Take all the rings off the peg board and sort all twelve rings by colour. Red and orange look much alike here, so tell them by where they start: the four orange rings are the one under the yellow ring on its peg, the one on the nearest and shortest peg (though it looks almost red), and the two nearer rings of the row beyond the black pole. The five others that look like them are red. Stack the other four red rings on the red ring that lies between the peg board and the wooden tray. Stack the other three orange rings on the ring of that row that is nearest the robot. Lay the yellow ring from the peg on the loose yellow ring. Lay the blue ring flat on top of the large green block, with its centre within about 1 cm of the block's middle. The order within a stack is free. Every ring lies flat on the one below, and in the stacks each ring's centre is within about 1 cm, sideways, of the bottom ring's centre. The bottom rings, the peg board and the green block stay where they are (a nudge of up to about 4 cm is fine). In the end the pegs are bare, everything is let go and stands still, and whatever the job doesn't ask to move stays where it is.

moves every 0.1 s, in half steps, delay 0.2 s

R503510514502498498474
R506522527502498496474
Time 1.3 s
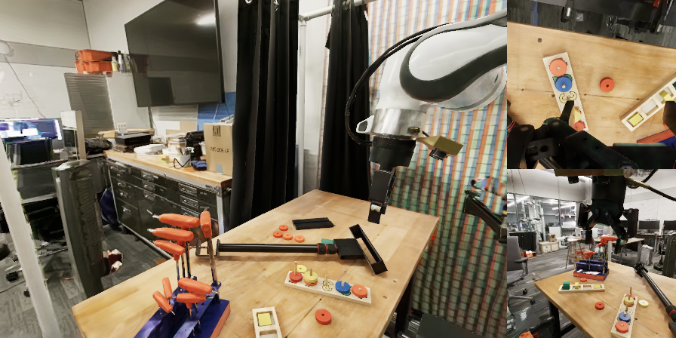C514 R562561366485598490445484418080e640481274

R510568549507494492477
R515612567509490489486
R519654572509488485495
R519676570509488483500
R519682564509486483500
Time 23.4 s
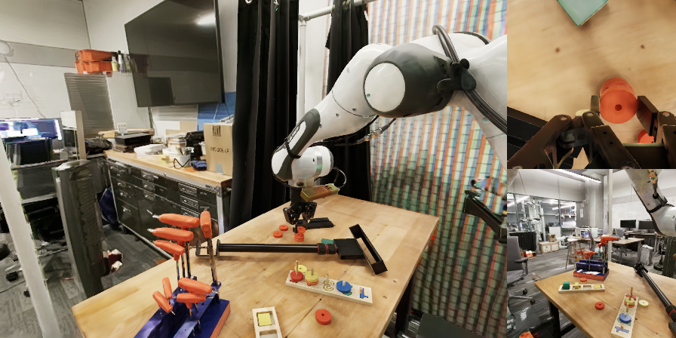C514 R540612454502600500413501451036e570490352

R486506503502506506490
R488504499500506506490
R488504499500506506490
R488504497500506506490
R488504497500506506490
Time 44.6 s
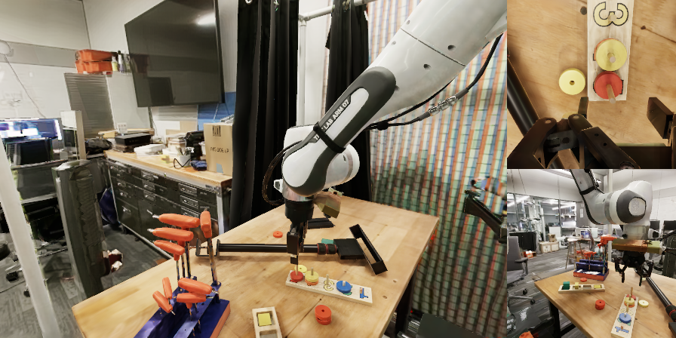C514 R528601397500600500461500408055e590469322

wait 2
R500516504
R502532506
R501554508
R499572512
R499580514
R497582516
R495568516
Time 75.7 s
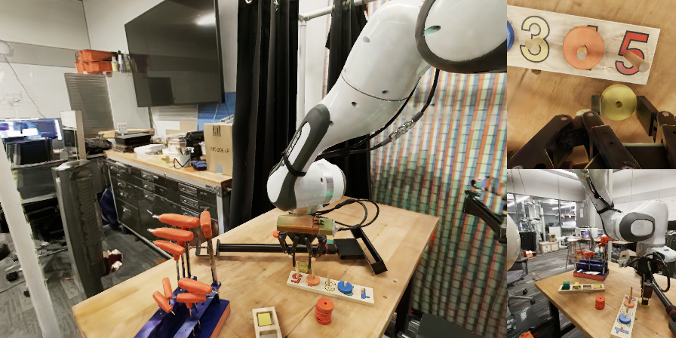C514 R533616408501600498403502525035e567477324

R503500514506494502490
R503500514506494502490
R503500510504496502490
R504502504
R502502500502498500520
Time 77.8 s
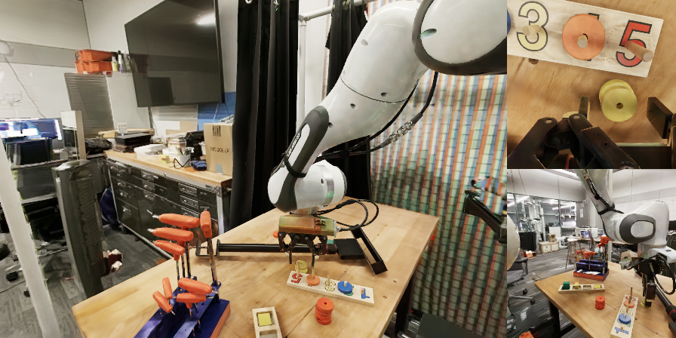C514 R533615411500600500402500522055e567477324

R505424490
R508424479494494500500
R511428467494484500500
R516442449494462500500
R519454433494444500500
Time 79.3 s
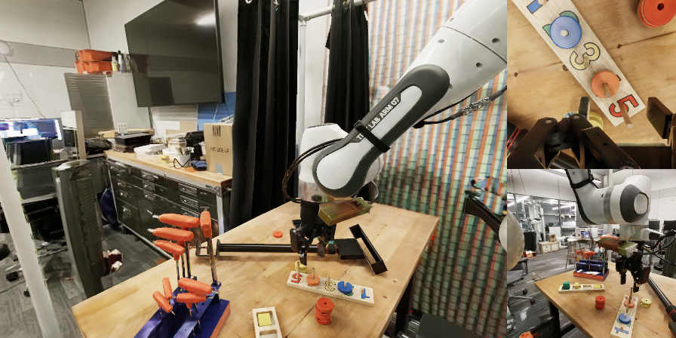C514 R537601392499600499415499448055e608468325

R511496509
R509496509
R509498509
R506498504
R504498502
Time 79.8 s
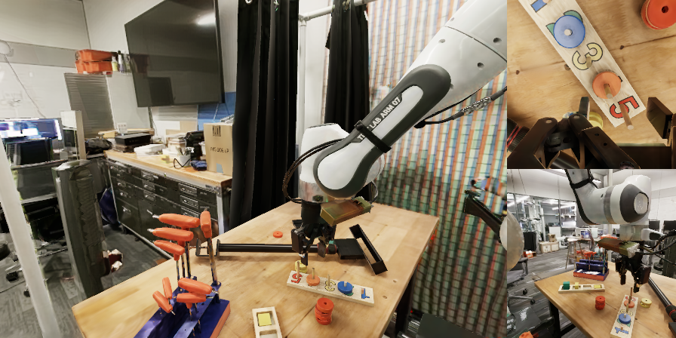C514 R537600393499600500416499446055e608468324

hold
hold
hold
hold
R500516500
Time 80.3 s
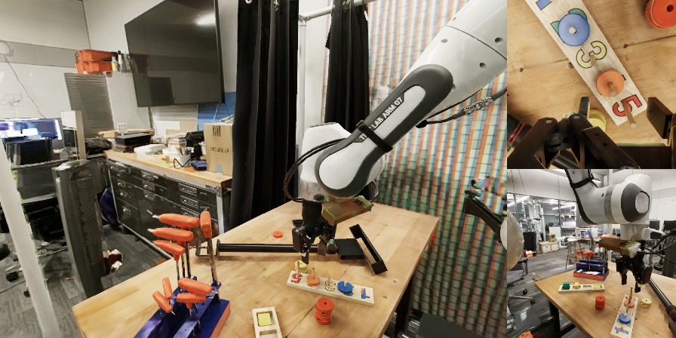C514 R538600393500600500416500445055e607468324

R500532500
R500554502
R498572506
R497578510
R501576518505500492500
R504560526509500491500
R506546531511500491500
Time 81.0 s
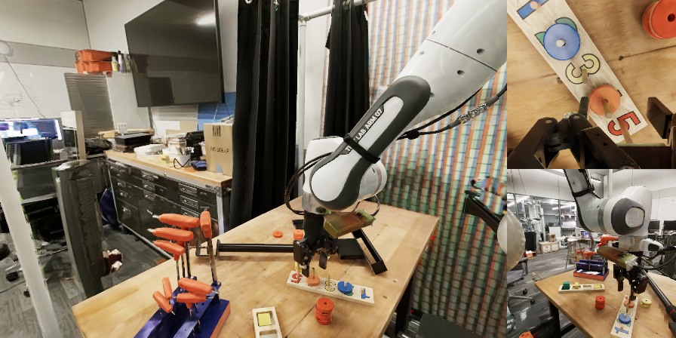C514 R537609390496600496416495446055e599468324

R502526528511500493500
R496512526508500495500
R494502526
R492498523
R490498521
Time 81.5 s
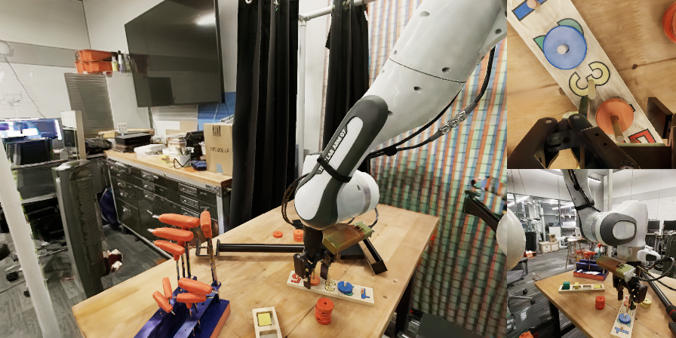C514 R539616390501600498416500445055e583470320

R490498521
R493498517
R497500512
R498502506502500500460
R498502502500500500460
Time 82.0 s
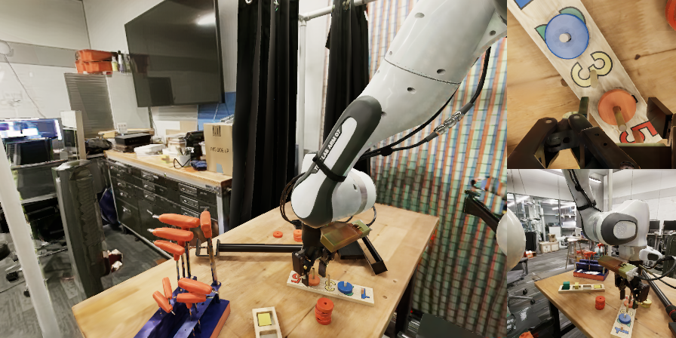C514 R538616393500600500416500446055e581470320

R500500500500500500460
R500500498500500500460
R500500496498500502465
R500500496498500502465
R500500496498500500465
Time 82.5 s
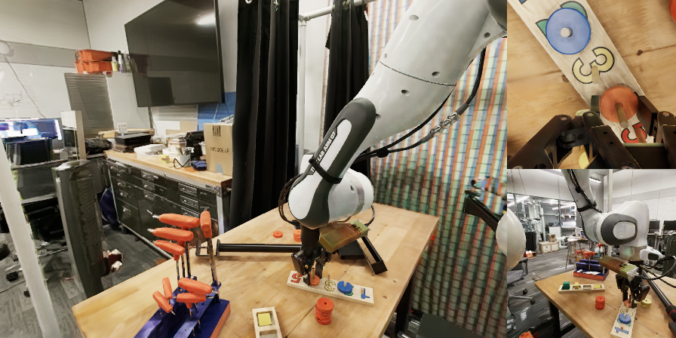C514 R538616394501600501416501446035e580471320

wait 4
R502488496
R504476494
R505448492
R501446490
R497422486495504508490
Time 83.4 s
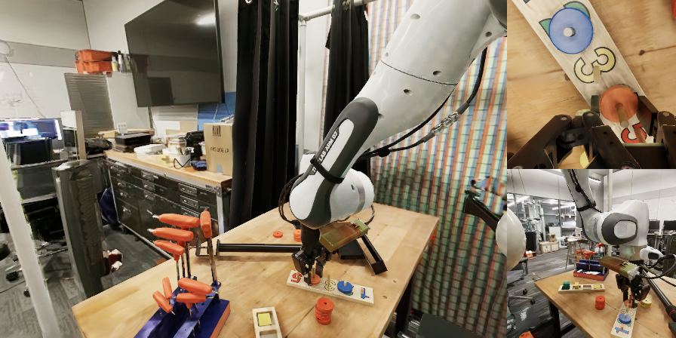C514 R539614394504600502417504444035e585470321

R495388486493506510490
R495354490493506510490
R495360542495506512490
R499380590499506512490e560504507
R510428631500504506490e450498504
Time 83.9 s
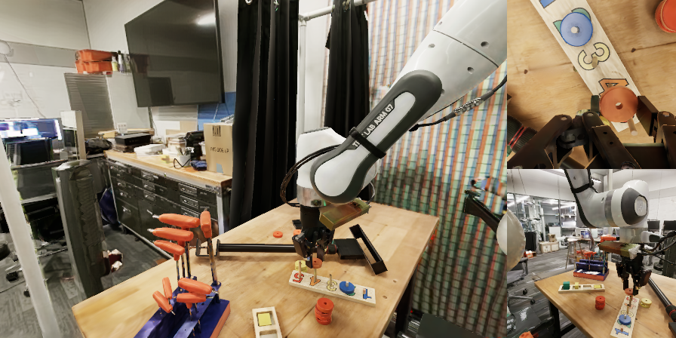C514 R538597395503600500417502444035e604468325

R513470641
R509492615503500492490
R507500617507498484490
R501504596509498481490
R505514621509498481490
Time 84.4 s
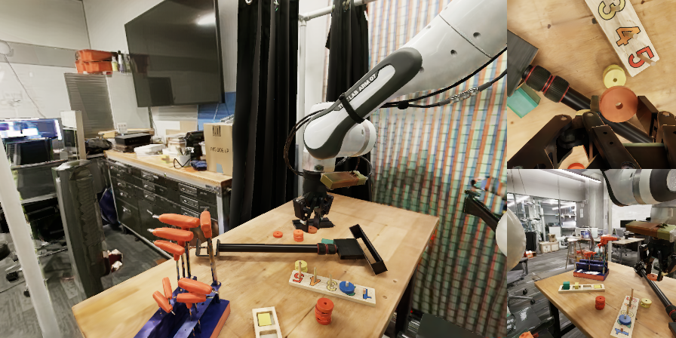C514 R539588414492600496416491447035e599470326

R513534647509498481490e291582534
R518552664505498482490
R518578660501498486490
R513596651499498488490
R504590613497498490490
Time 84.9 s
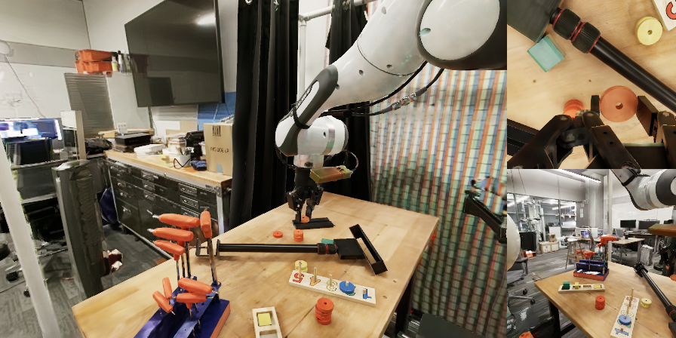C514 R539591435496600501416497446035e570477327

R498578580499498492490
R492548548498498494490
R490520527
R491500517
R493492512
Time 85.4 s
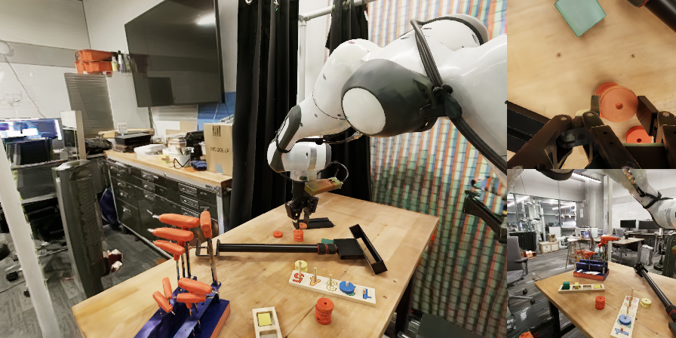C514 R541606451501600500416501446035e556492341

R497492510
R499496508
R502500504
hold
R500504500
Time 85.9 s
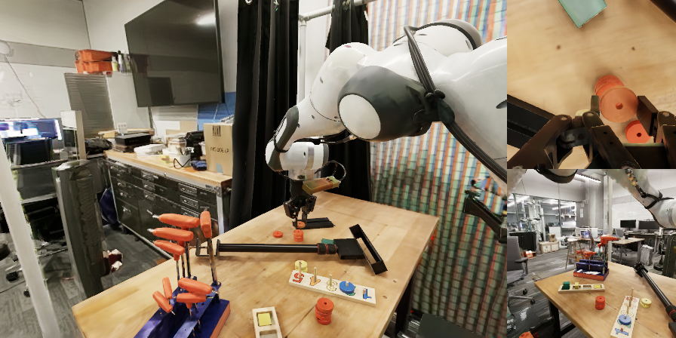C514 R540604452500600500416500446035e555493342

R498504500
hold
hold
hold
hold
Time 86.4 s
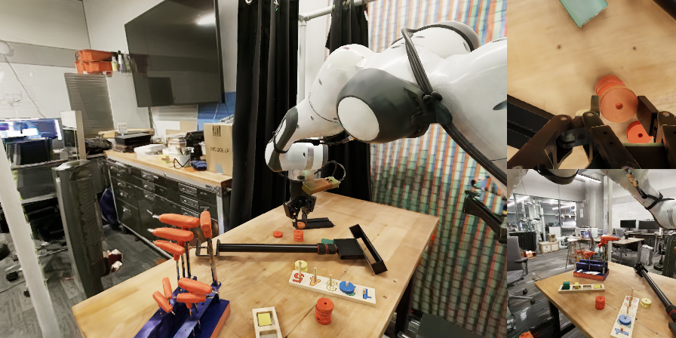C514 R540605452501600500416501446035e555494343

hold
R500508502
R500518504
R502530504
R502536506
R503532508
R501526512
R501514512
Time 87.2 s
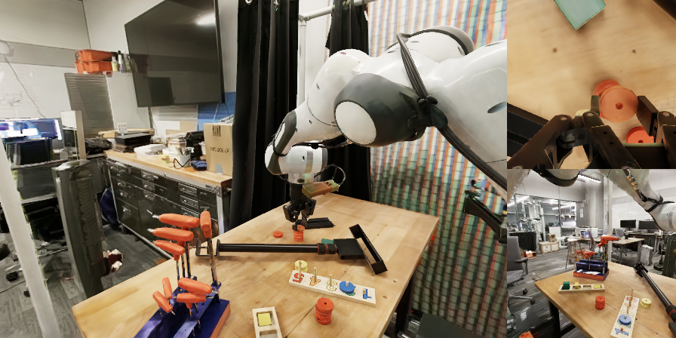C514 R540609452500600498416499446035e554495344

R501508512
R501502512
R501502512
R501502510
R501502510
R499502508
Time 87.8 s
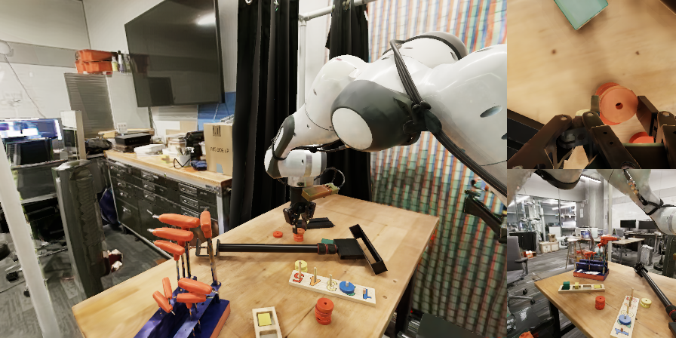C514 R540611452501600498416500446035e553496345

R500502504
R500502500502500500520
R502502500500500500520
R502500498500500500520
R502500498500500500513
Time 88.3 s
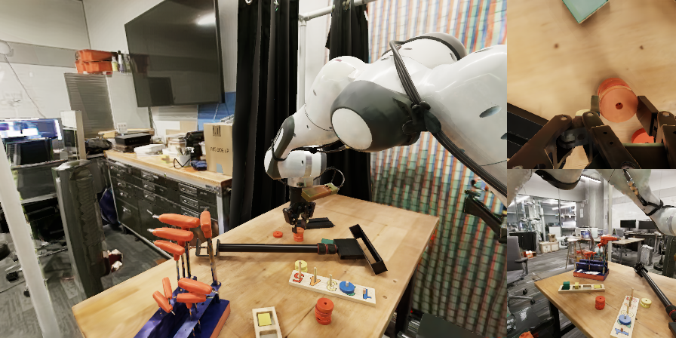C514 R540611453501600500416501446042e553497345

R500500496500500502505
hold
hold
hold
hold
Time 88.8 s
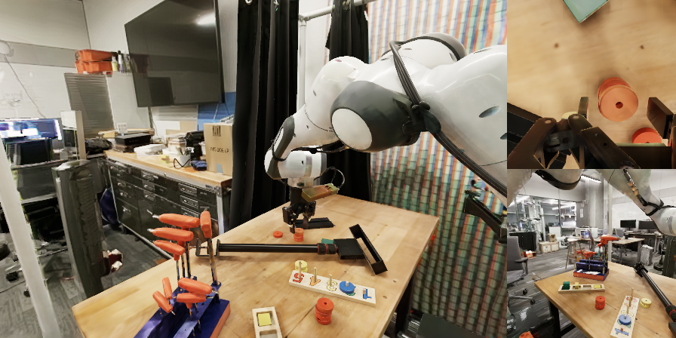C514 R540611454500600500416500446055e554496345

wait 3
R498482498
R498468498
R494430500
R492396501
R457414515
R422442528496500494500
R407502535495502492500
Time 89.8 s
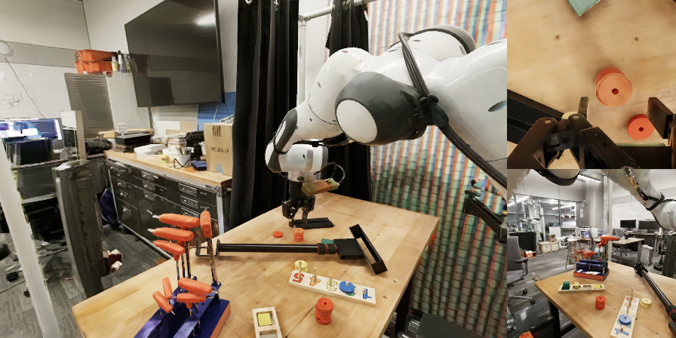C514 R538604455497600502416499445055e555495344

R406552543495504488500e460586555
R439578539495504486500
R469580534495506486500
R492556527497506488500
R498528520499506490500
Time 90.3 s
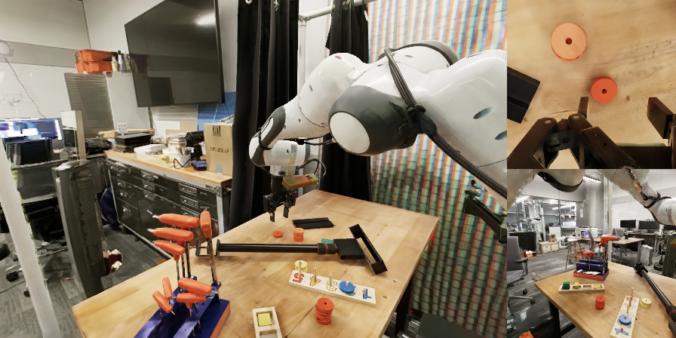C514 R521604459495600501417497444055e553499347

R497508516498504494500
R495500512498504494500
R497500508498504494500
R498504506498504494500
R500506502496504494500
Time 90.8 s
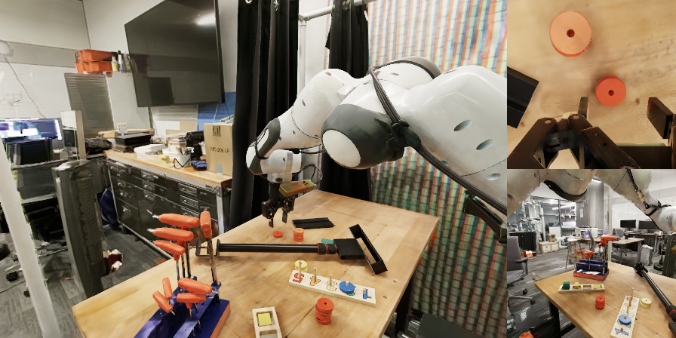C514 R521609461498600501417499444055e551504350

R504506502498502494500
R506504502
R508500503
R506496500
R504494500
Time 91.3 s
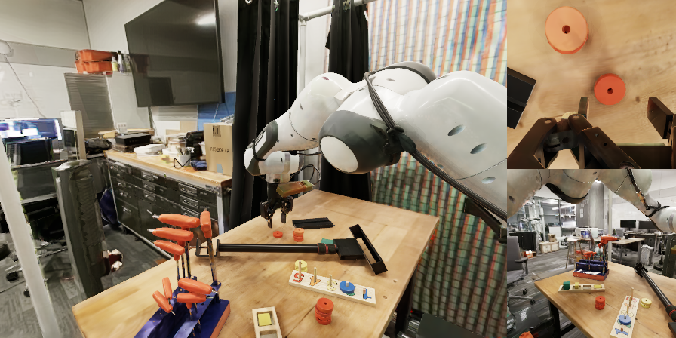C514 R520610461499600500416500446055e550506351

R504494498
R502496498
R502498496
R500498496
R500500496
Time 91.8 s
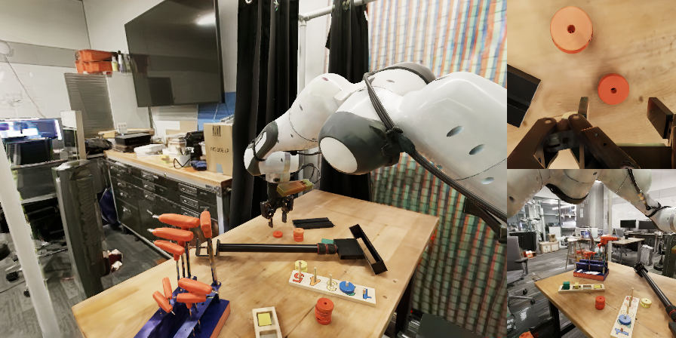C514 R521609462501600500416501446055e550506351

R500500496
R500500496
R500500496
R500500496
R500500496
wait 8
R498514500
R500530500
R498546500
R496560504
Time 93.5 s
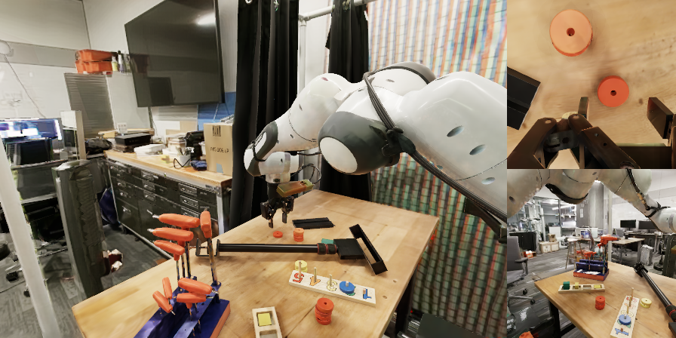C514 R522610461501600500416501446055e550506351

R493558510
R493552514
R491538517
R489526517502500506500
R489518519502500506500
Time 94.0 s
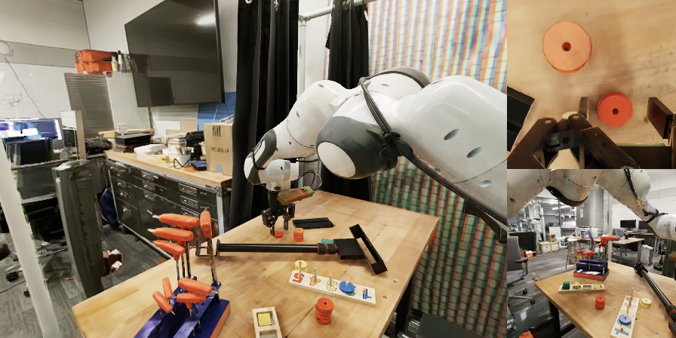C514 R523617459503600499416502446055e549508351

R489516519501500508500
R487516519501500508500
R487516517501500508500
R489514517
R491510515
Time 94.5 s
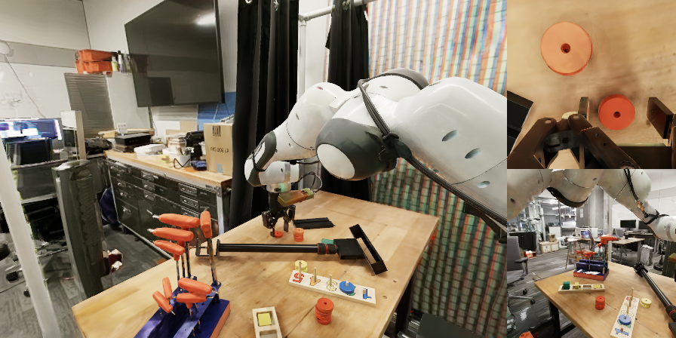C514 R522618460501600499416501446055e549509352

R493506512502498500460
R495502508502498500460
R496500502502500500460
R498498500500500500460
R502498498500500500464
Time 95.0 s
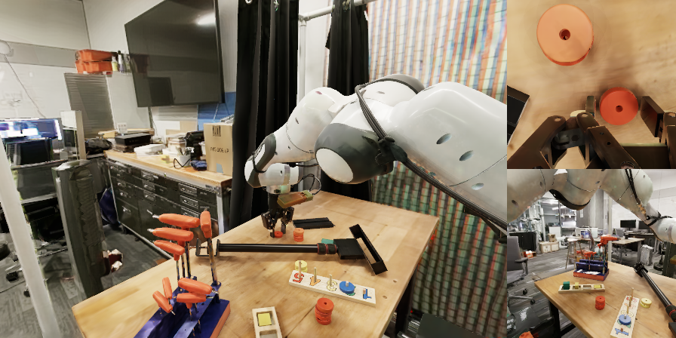C514 R521619462500600500416500446036e549510353

R502498496500500500465
R502500496500500500465
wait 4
R502482496
R502466496
R506428474
R510390451
